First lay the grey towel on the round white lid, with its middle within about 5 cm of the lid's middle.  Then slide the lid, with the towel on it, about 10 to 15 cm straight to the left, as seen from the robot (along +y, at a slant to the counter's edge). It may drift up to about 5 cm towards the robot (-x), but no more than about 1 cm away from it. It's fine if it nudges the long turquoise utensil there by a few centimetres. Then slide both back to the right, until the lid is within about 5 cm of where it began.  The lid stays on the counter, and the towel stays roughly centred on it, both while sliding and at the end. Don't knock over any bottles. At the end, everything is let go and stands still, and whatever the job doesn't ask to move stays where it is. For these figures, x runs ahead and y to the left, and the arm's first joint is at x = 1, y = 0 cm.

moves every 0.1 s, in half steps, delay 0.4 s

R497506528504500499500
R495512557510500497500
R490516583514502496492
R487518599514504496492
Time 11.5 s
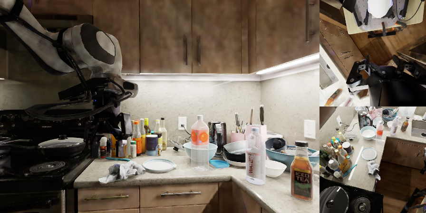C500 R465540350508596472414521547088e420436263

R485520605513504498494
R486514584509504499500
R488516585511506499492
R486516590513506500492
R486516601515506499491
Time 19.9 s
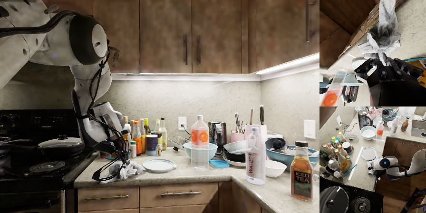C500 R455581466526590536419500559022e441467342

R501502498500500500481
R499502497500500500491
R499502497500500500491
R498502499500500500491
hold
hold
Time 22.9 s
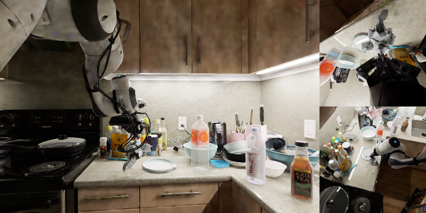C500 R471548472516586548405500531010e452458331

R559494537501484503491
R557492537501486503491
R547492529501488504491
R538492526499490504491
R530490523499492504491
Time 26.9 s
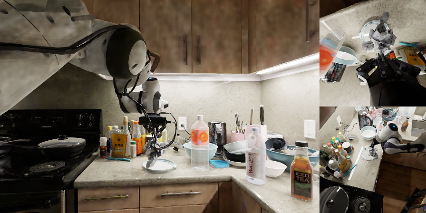C500 R495550483507586550401499515010e466474338

R528562548508500494491
R529554546508500494491
R526544541508498494491
R523538538508498494491
R523532531506500496491
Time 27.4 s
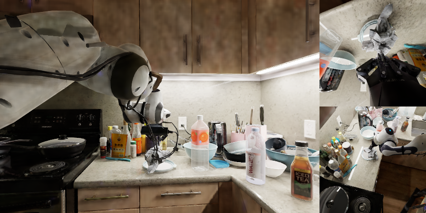C500 R498564489506586550401498516010e467484344

R522528529506500496491
R519526524504500495491
R519526519
R518526517
R516526514
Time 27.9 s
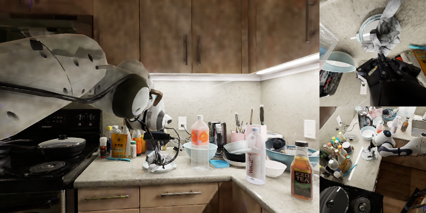C500 R500570494506585552401498516010e467494348

R517526512
R516520508501500496520
R515516505501500496520
R512512502499500496519
R512508502499500496510
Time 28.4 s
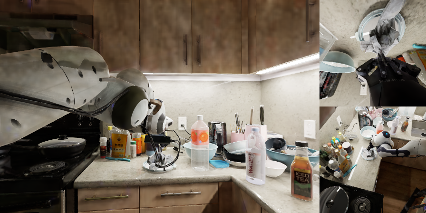C500 R501573496507584553401498516010e466499349

R510508501
R511510499
R509510499
R507508498
R505506498
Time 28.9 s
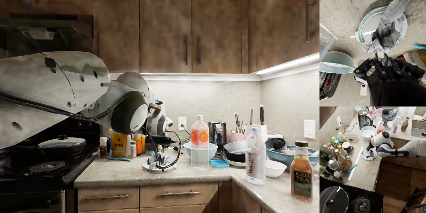C500 R501574497507584554401498516029e466502350

R503506497
R503504497
hold
R500496500
R499494502
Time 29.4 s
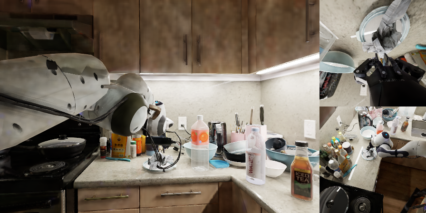C500 R502575497508584553401500515029e466503350

R498496499
R498496499
hold
hold
hold
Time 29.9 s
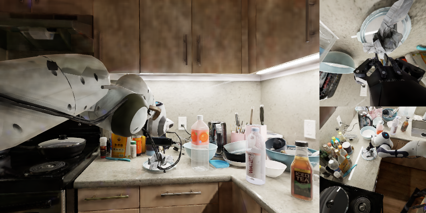C500 R503575497509584553401500515029e466503350

hold
hold
hold
hold
hold
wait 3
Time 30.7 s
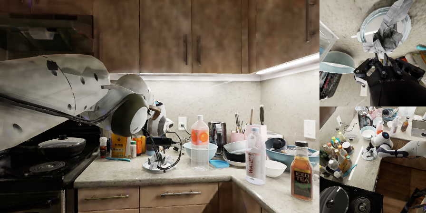C500 R503575497508584553401500516029e466503350

hold
hold
hold
hold
hold
hold
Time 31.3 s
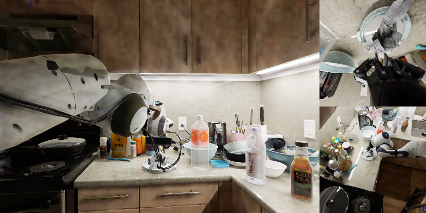C500 R503575497508584554401500516029e466503350

hold
hold
hold
hold
hold
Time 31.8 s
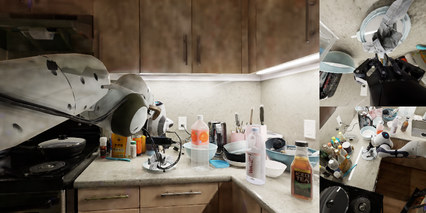C500 R502575497508584553401500516029e466503350

hold
hold
hold
hold
hold
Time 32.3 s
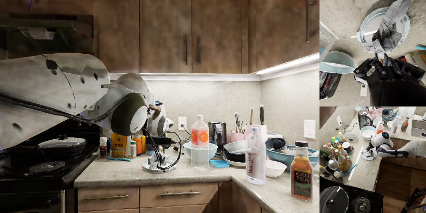C500 R502575497508584553401500516029e466503350

hold
hold
hold
R498486499497494497500
R496470499491488495500
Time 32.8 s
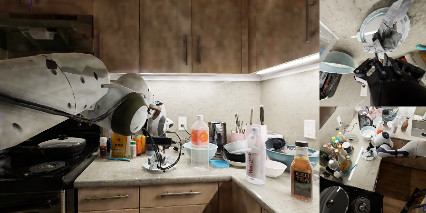C500 R502575497508584553401500516029e466502350

R481456489486480491500
R465446484484472486500
R450454474481466483500
R434470464477462481500
R424488457473460480500
R421496454474458478500
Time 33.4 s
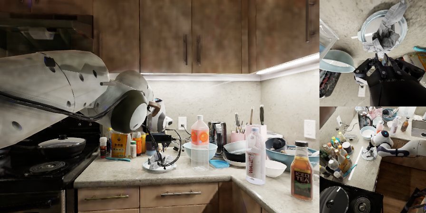C500 R501571495508587549401504510029e465499350

R422504452474458478500
R423510452474458478500
R433526456475460481500
R442540461477464481500
R460558474482468485500
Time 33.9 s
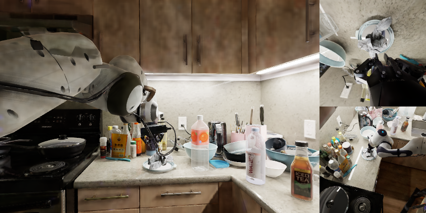C500 R488567489509592537402515487029e462490349

R476566485487474489500
R491554495493482491500
R500550506496488494500
R504548514499490496500
R502546520501492496500
